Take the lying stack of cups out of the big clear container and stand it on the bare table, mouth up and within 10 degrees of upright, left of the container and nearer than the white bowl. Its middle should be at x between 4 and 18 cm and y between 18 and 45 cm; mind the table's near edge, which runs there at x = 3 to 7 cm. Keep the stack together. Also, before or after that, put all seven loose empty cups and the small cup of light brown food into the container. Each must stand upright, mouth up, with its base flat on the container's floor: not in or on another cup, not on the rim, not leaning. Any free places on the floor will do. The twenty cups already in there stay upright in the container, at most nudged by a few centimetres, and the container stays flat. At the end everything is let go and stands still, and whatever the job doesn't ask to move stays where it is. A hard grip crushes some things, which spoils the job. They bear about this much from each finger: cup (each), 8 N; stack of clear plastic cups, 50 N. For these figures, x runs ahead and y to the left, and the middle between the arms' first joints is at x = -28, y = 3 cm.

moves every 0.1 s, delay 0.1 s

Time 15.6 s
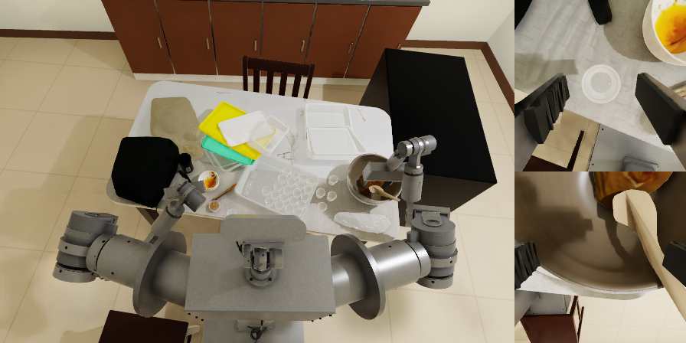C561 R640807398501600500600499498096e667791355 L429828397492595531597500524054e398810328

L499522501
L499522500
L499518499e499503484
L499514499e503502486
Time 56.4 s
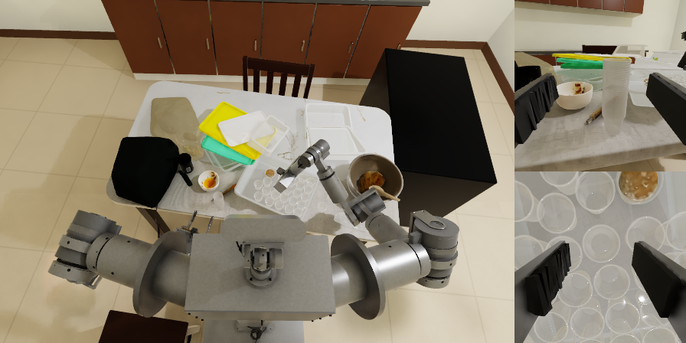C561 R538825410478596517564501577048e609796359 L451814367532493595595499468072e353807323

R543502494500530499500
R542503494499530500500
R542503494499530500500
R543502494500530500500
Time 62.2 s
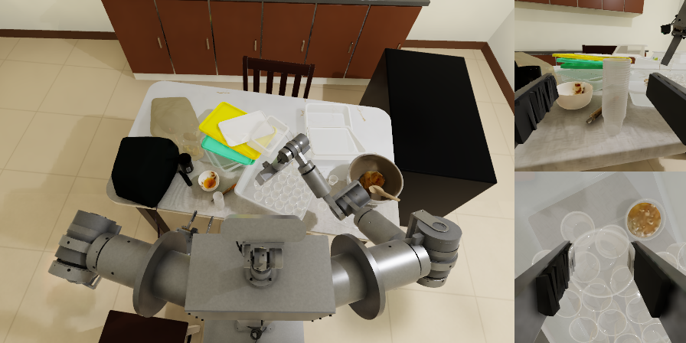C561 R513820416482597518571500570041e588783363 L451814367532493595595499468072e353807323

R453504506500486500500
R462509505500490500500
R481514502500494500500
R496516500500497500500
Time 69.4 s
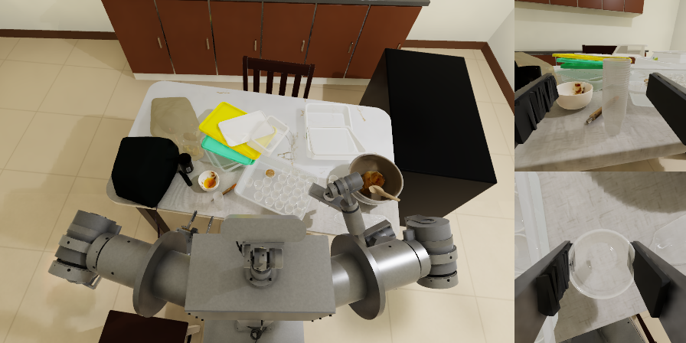C561 R587826387515596525586500449041e619810334 L451814367532493595595499468072e353807323

hold
R491496505499499500500
R482492509500498500500
R470488516501495500500
R461486521500493500500
R453488525500491501500
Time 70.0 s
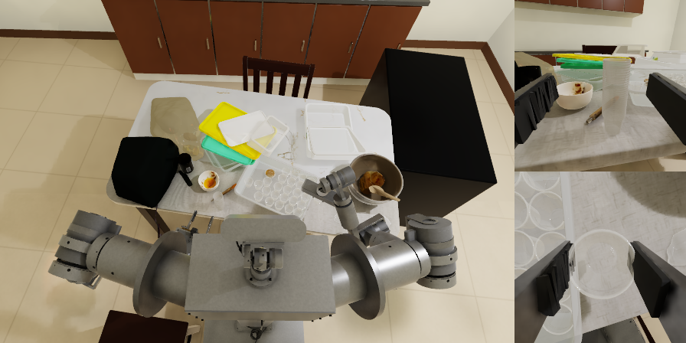C561 R575822394514596526589500455041e610805340 L451814367532493595595499468072e353807323

R447492528500489501500
R446496528500487500500
R445498529500486500500
R447498527500487500500
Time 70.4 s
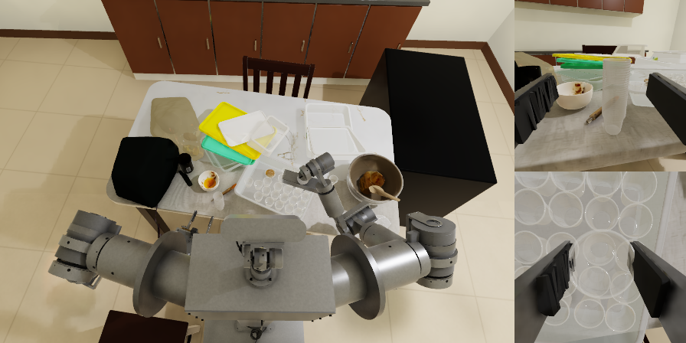C561 R555820405508596528595500470041e598798348 L451814367532493595595499468072e353807323

R447498527500487500500
R445499528500487500500
R446499528500487500500
R448498527500488500500
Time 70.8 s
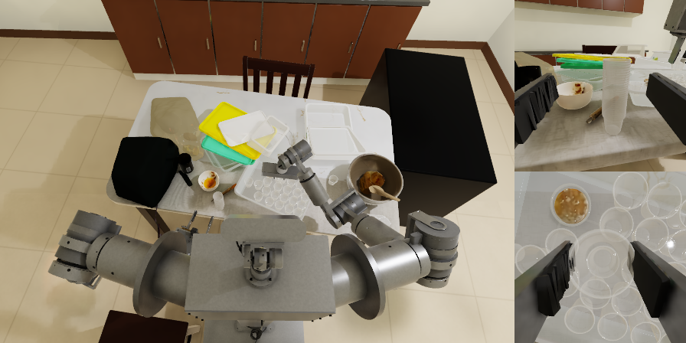C561 R531820418503596529599500490040e586787356 L451814367532493595595499468072e353807323

R449499527500490500500
R459503521500493500500
R467509516500495499500
R483514508500497499500
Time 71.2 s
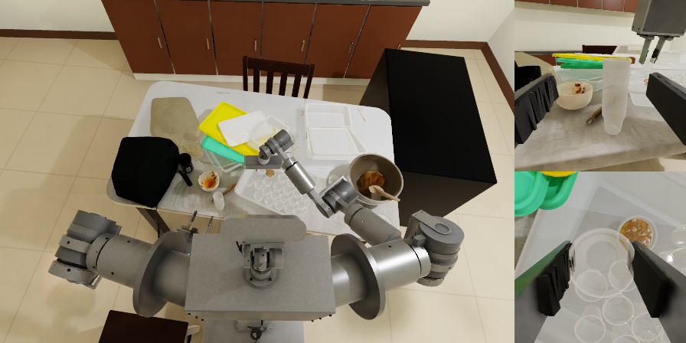C561 R510823429499596529600500504040e575774361 L451814367532493595595499468072e353807323

R496516502
R500511500
R500503499
hold
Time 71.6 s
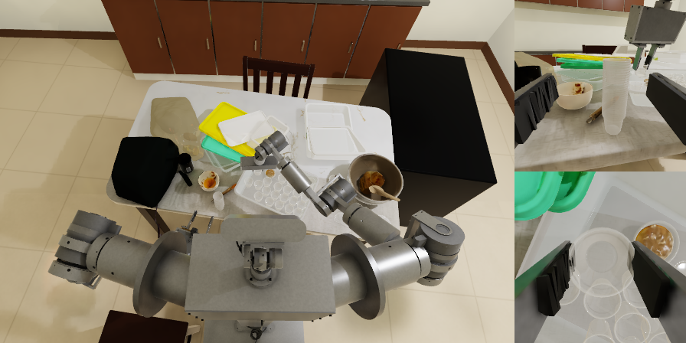C561 R509827430499596529600500505040e573773361 L451814367532493595595499468072e353807323

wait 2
R500510500
R500520501
R500522500
R500520500
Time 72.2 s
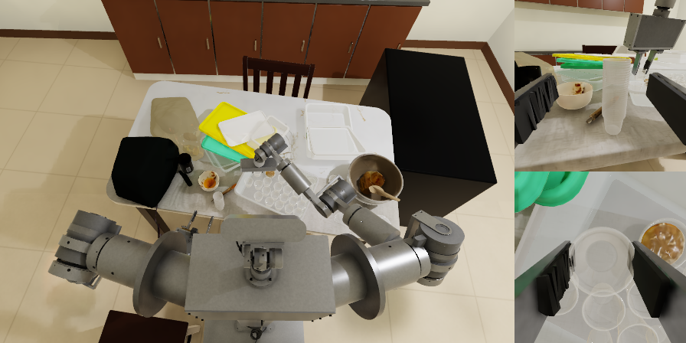C561 R509832430499596529600500505040e573774361 L451814367532493595595499468072e353807323

R500516500
R501512499
R501508500
R500506500
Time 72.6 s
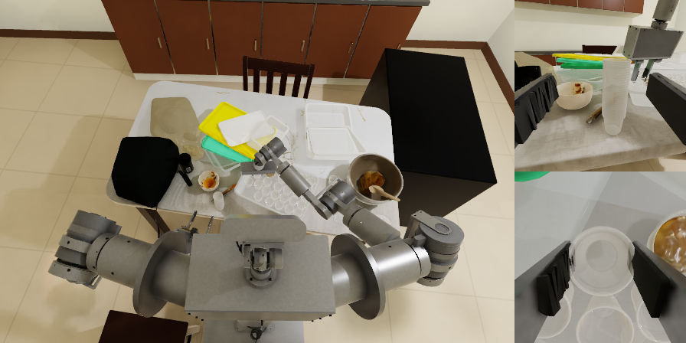C561 R509839430499596529600500505040e573775360 L451814367532493595595499468072e353807323

R500504500500499500508
R500502500500499500508
hold
hold
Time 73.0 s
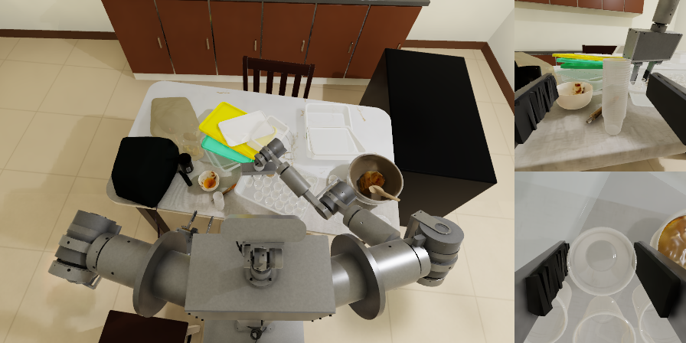C561 R509840430499596529600500506048e573775359 L451814367532493595595499468072e353807323

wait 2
R500488500
R500476500
R509466500500497500500
R518460499500494500500
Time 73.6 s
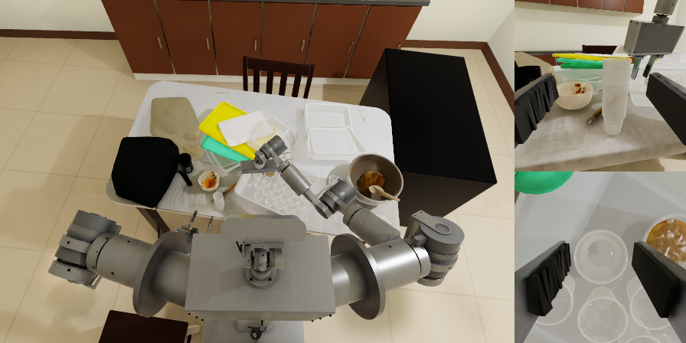C561 R510833430499596528600499507048e575775360 L451814367532493595595499468072e353807323

R538477499499489499500
R555493498498484499500
R562501498497480498500
R562503498497478497500
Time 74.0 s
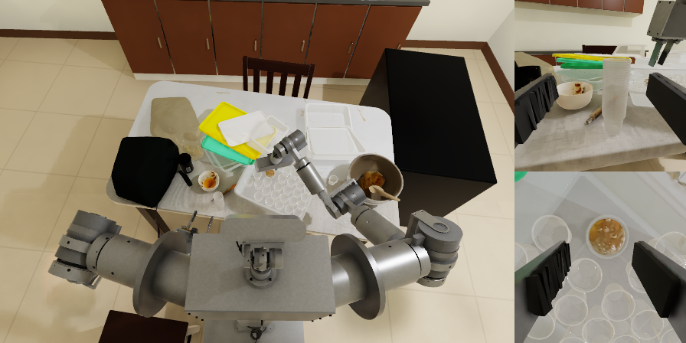C561 R531824428494597524595498533048e592784363 L451814367532493595595499468072e353807323

R562504499497477497500
R562504498497475497500
R563503498497475498500
R563503498497475497500
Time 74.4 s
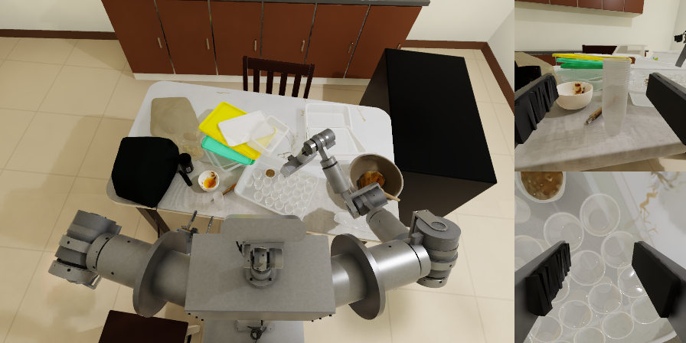C561 R554825426490598517578497563048e612790366 L451814367532493595595499468072e353807323

R562503498497476497500
R562503498497477497500
R562503498498479497507
R560502498498481498507
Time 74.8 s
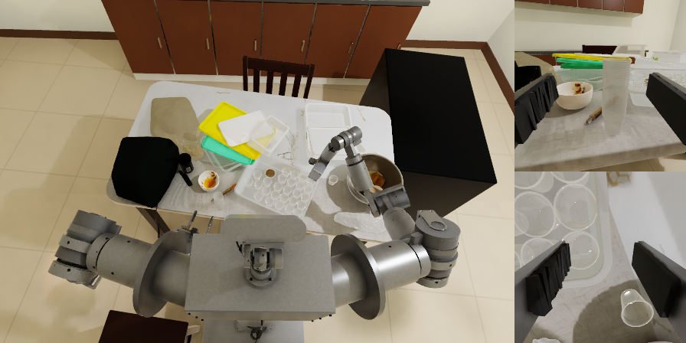C561 R580826424489599508549498587050e634791367 L451814367532493595595499468072e353807323

R551502498498486498500
R542502499499490499500
R530501499499493499500
R523501499499496499500
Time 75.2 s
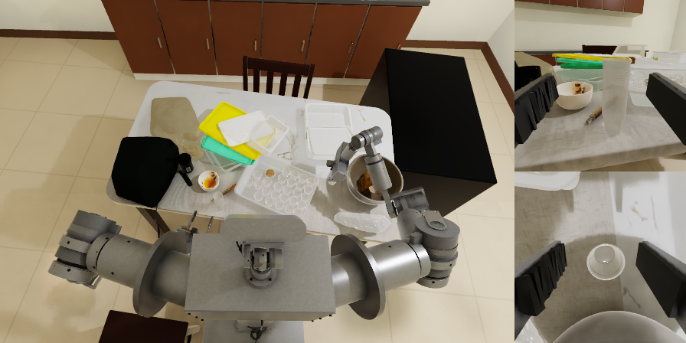C561 R600827423490599504530500596054e650790365 L451814367532493595595499468072e353807323

R511500500
R503500500
hold
hold
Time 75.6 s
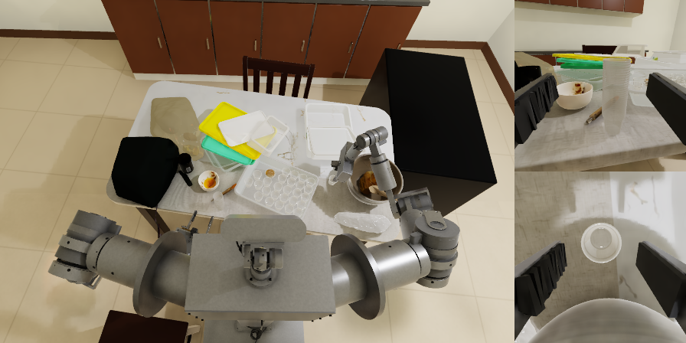C561 R604827423490599503527500596054e654790364 L451814367532493595595499468072e353807323

R500510500
R499521500
R500523499
R500521499
R500517500
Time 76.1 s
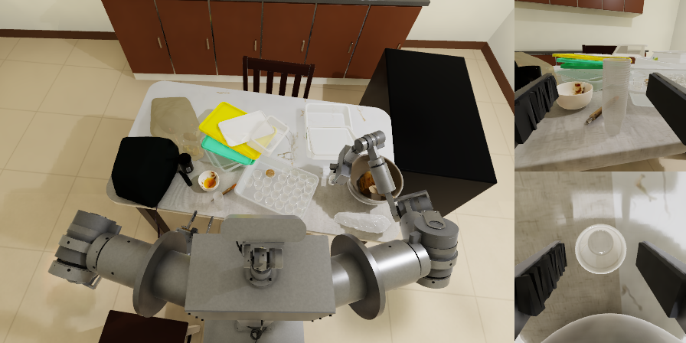C561 R604835423490599503527500596055e654792362 L451814367532493595595499468072e353807323

R500514500
R500510500
R500507499
R500504499500500500484
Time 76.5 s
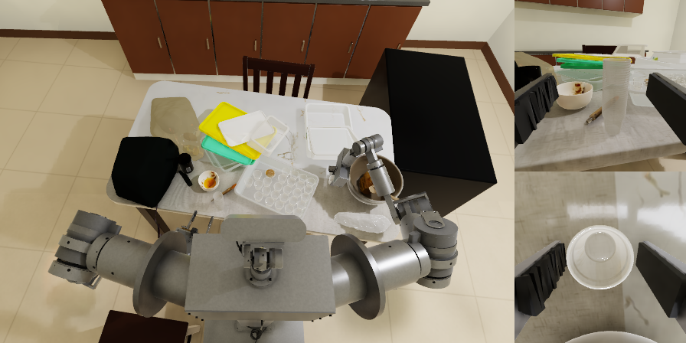C561 R604840423490599503527500596055e654794360 L451814367532493595595499468072e353807323

R500501500500500500484
R500500500500500500494
hold
hold
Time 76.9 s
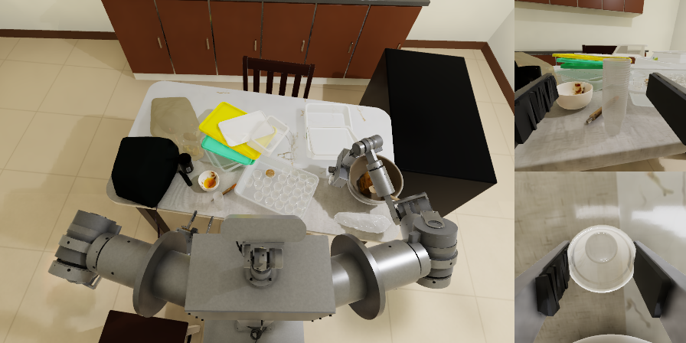C561 R604841423490599503527500596041e654794360 L451814367532493595595499468072e353807323

hold
R500493500
R500485500
R500477501
R500472501
R500475501
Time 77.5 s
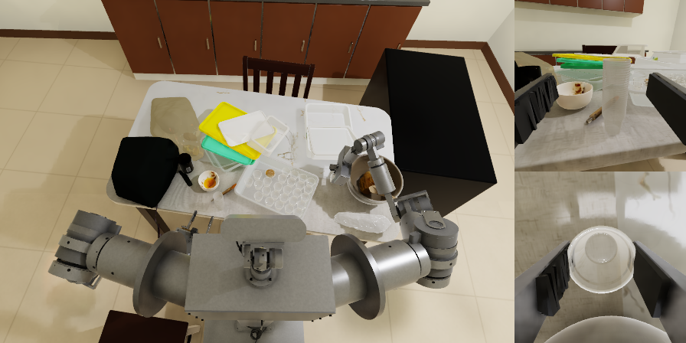C561 R604833422490599502527500596041e654792362 L451814367532493595595499468072e353807323

R499479501
R499489501
R500497501
hold
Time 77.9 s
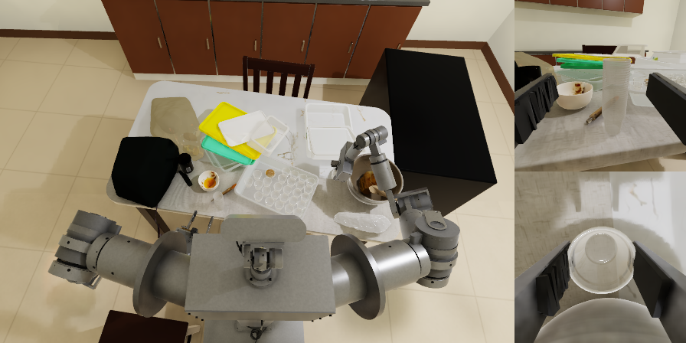C561 R604827423490599503527500596041e653790365 L451814367532493595595499468072e353807323

hold
R489496498500502500500
R479492497500504500500
R464488495500507500500
R452485492500510500500
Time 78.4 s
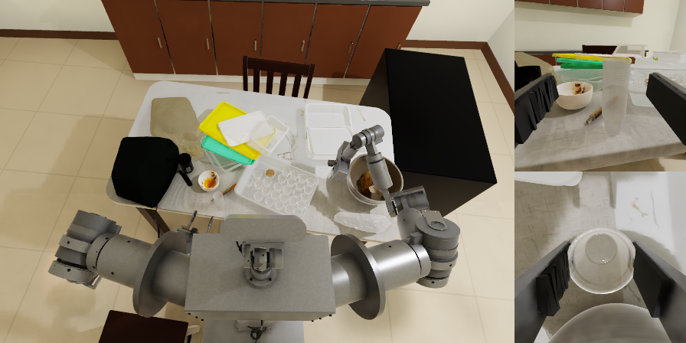C561 R597824422491600503532500595041e647790367 L451814367532493595595499468072e353807323

R442488490500514501500
R437493490500517501500
R436497489500518500500
R435499488500519500500
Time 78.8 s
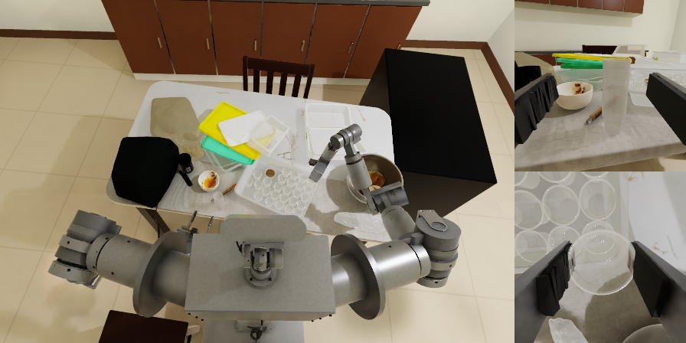C561 R573820418491599505554500584041e627790369 L451814367532493595595499468072e353807323

R436499488500520500500
R435499488500521500500
R436499488500520501500
R435499488500520501500
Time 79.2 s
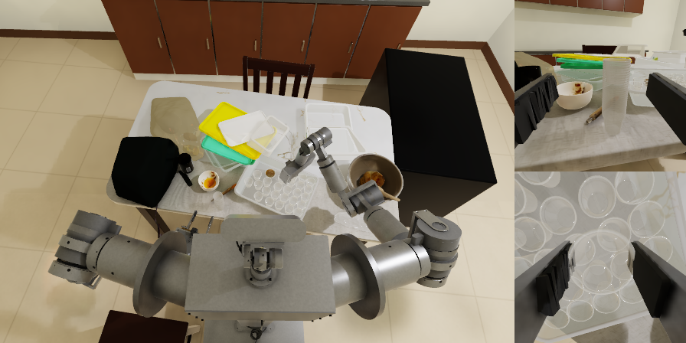C561 R542820414494599508581500559041e599786365 L451814367532493595595499468072e353807323

R435499488500520500500
R436499487500519500500
R437499487500517500500
R437499487500515500500
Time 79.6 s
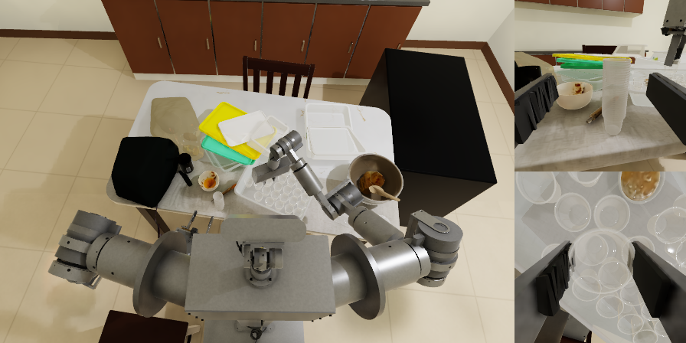C561 R518821410497599510594500535041e580779361 L451814367532493595595499468072e353807323

R448503489500511500500
R459508491500507500500
R478514495500504500500
R494517498
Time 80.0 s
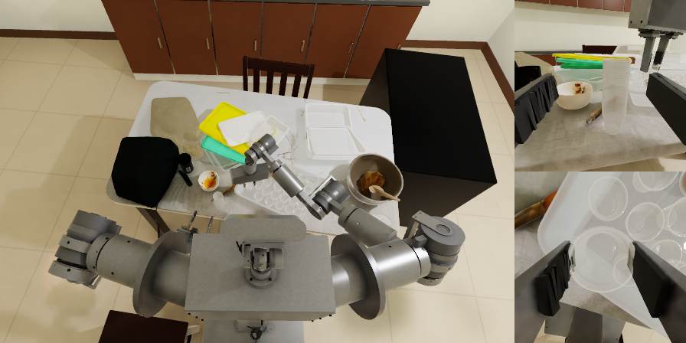C561 R498823407498599510598500520041e565768357 L451814367532493595595499468072e353807323

R500511500
R501503500
hold
hold
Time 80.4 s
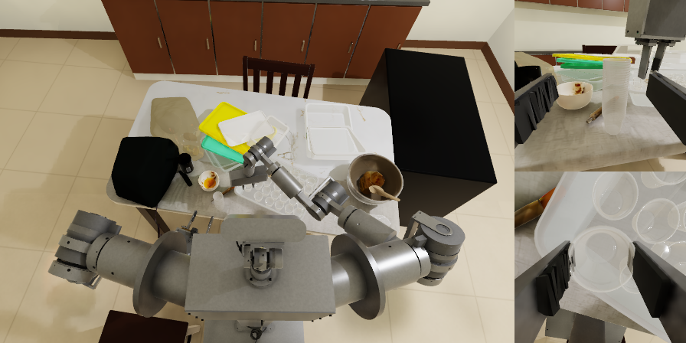C561 R497827407498599510598500520041e564769356 L451814367532493595595499468072e353807323

hold
R500510500
R499520500500501500500
R500521499
R500520499
R500516499
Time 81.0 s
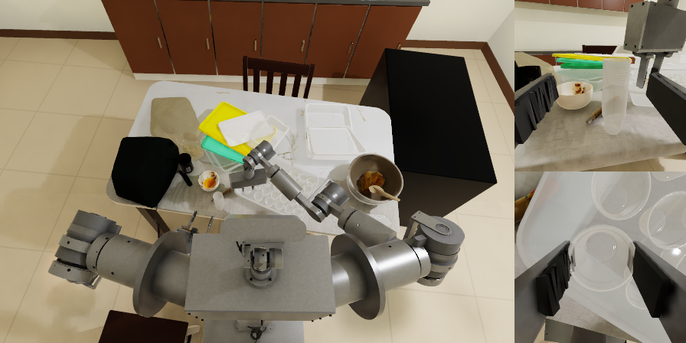C561 R497834407498599511598500519041e565770355 L451814367532493595595499468072e353807323

R501513499
R501509500
R500505500
R500503500500500500507
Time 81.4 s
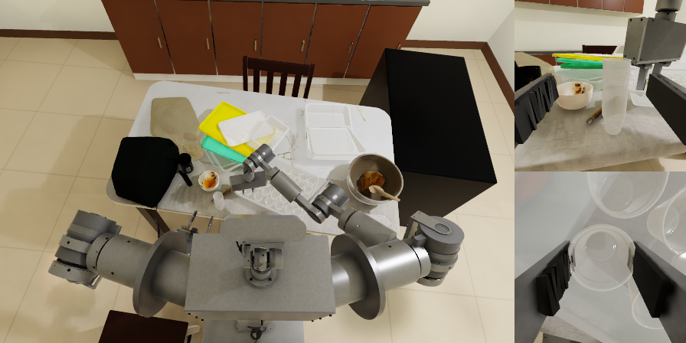C561 R497839406498599510598500519041e565771354 L451814367532493595595499468072e353807323

R500502500500500500507
hold
hold
hold
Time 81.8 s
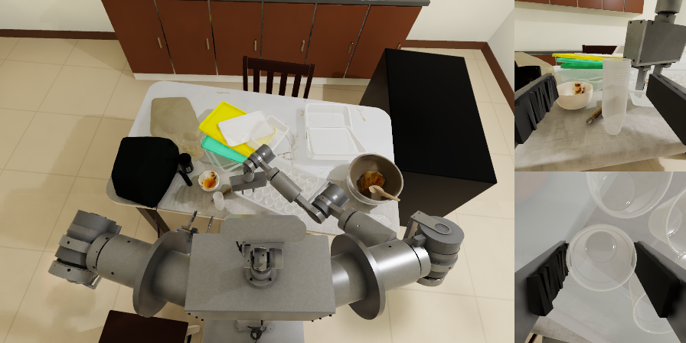C561 R497840406498599510598500519047e565771354 L451814367532493595595499468072e353807323

hold
R500488500
R500477500
R506466500
R514459500
R533472502
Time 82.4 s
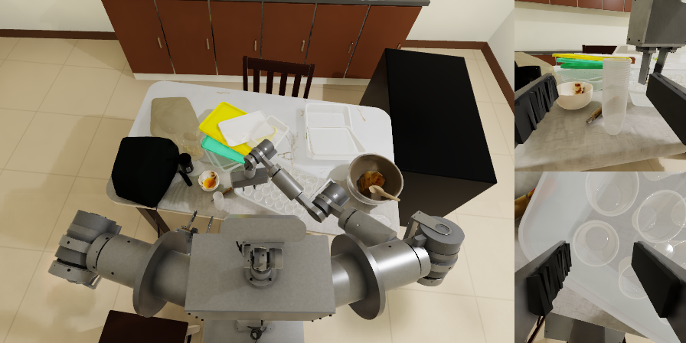C561 R500826406498599510598500519047e568773355 L451814367532493595595499468072e353807323

R551484502502499501500
R558492502
R559496502502499500500e545530506
R558496502503499500500e546526507
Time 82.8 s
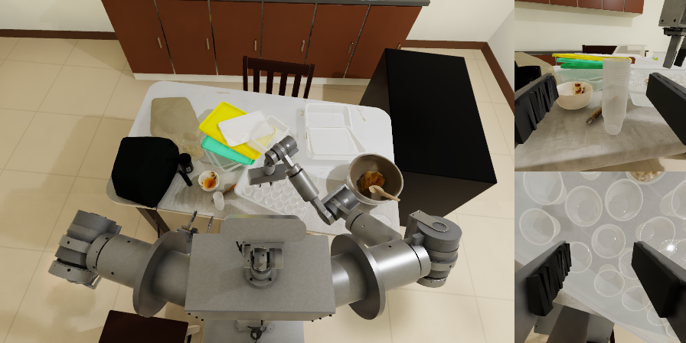C561 R520821406497599512598500520047e580783356 L451814367532493595595499468072e353807323

R560495502503499500500
R560495502502499501500
R560495502502499501500
R559496502502499500500
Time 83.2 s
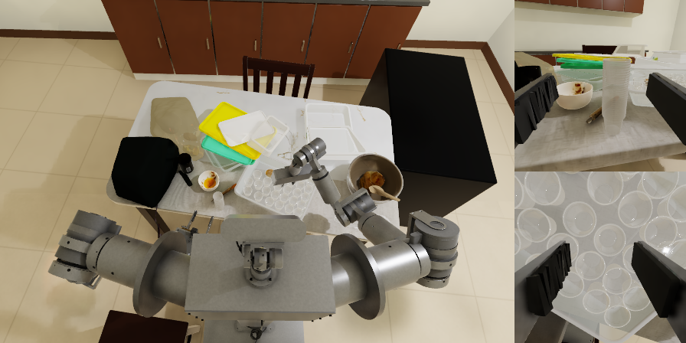C561 R549818406496599516597500523047e602793358 L451814367532493595595499468072e353807323

R558496502502499500500
R558495502
R557495502502500500500
R546496501
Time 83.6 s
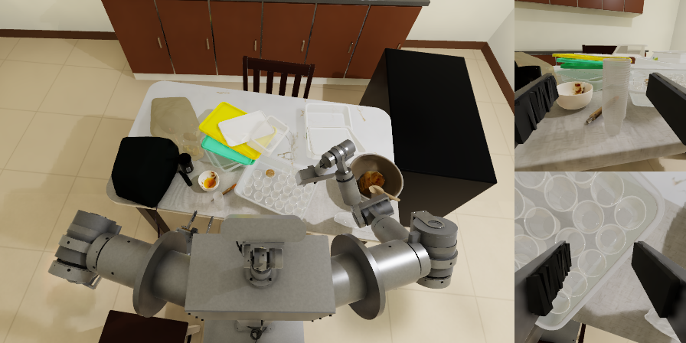C561 R571816406495598518597500524047e618797358 L451814367532493595595499468072e353807323

R539497501501500500500
R529497501
R521498501
R510499500
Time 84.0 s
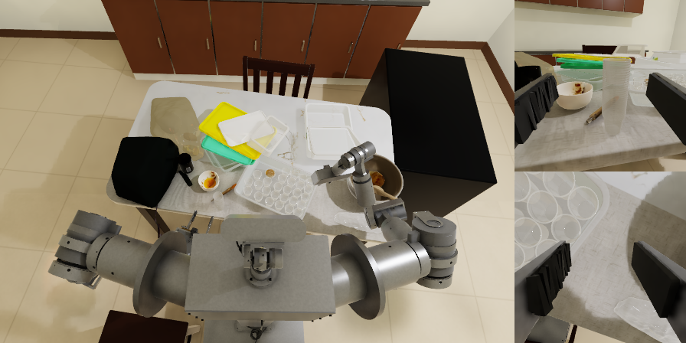C561 R586814406495598520597500524047e630799357 L451814367532493595595499468072e353807323

R503500500
hold
hold
hold
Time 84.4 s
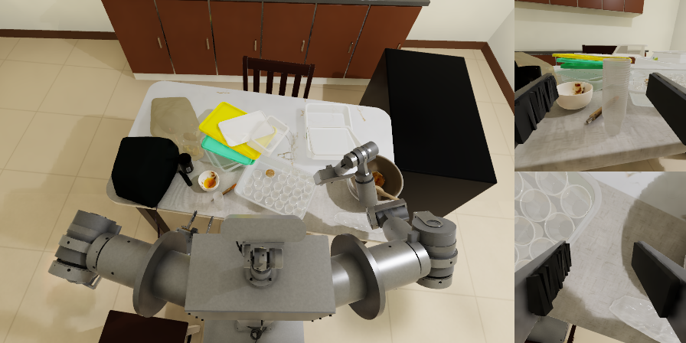C561 R587814406495598520597500524047e631799357 L451814367532493595595499468072e353807323

hold
hold
hold
hold
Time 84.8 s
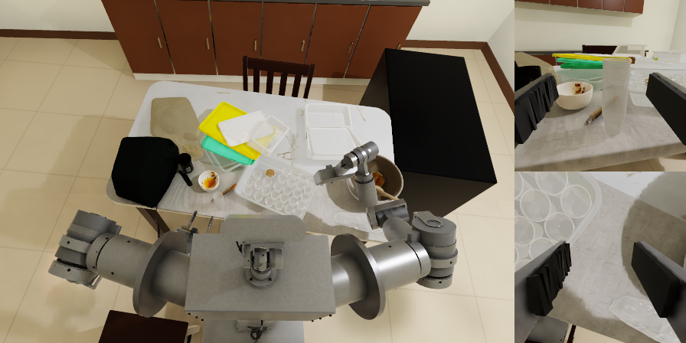C561 R587814406495598520597500524047e632799357 L451814367532493595595499468072e353807323

hold
hold
hold
hold
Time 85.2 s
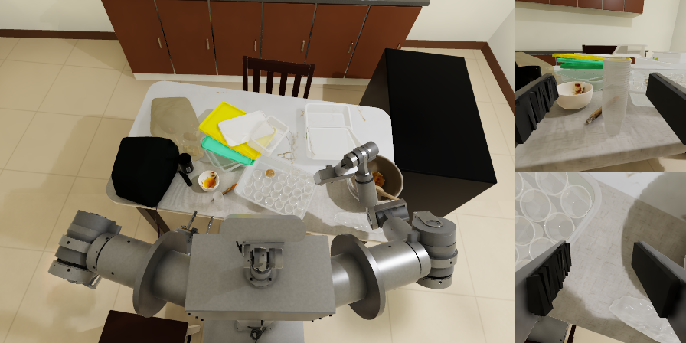C561 R587814406495598520597500524047e632799357 L451814367532493595595499468072e353807323

hold
hold
hold
hold
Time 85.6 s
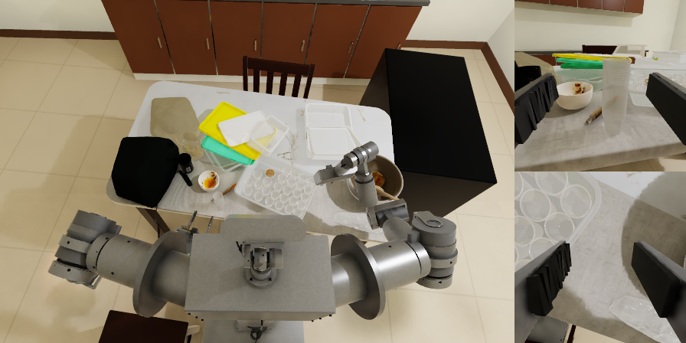C561 R587814406495598520597500524047e632799357 L451814367532493595595499468072e353807323

done
